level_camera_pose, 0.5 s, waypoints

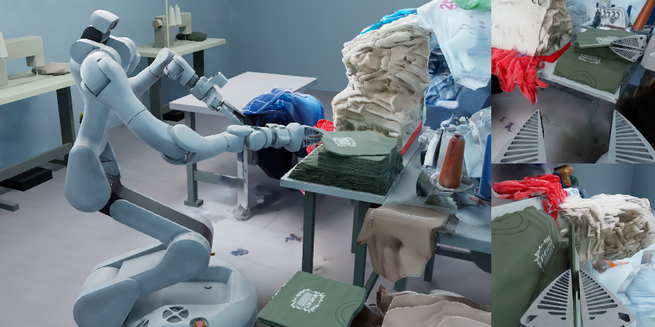R 279 638 2055, 79 17 60, 20 -98 2, 9. L -16 624 2212, 76 65 -1, -2 1 -100, 119. Base. Camera 806, 0 34 94, 100 0 0
R570660764579517560520402502009 L496656803576565499498501400119 B500500500

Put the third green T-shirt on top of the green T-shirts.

R570656764578520560524403502000
